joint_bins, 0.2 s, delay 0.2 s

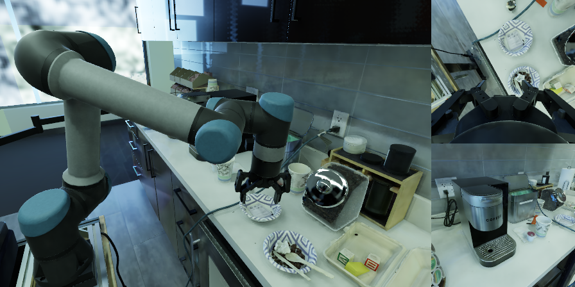R joints -221 -77 95 -105 -85 -104, 523 -241 184, 1 11 -99, 89 -46 -4, 85. Camera 154 -648 599, 45 80 -41, 87 -49 0

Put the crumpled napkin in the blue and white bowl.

127 144 109 133 126 93 255
